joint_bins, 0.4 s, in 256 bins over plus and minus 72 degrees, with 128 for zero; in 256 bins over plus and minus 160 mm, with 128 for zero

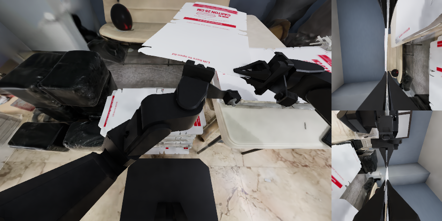R joints -18 58 20 -112 24 17 -51, 465 -181 203, 14 99 2, 10 -3 99, 2. L joints 25 4 -47 131 -51 -61 -57, 479 -75 206, 92 -37 -9, -9 4 -100, 1. Torso joints 138. Base. Camera 217 26 409, 50 0 -87, 0 -100 1

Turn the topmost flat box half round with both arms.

126 128 131 125 128 128 120 0 120 133 120 137 123 123 110 0 128 128 128 128
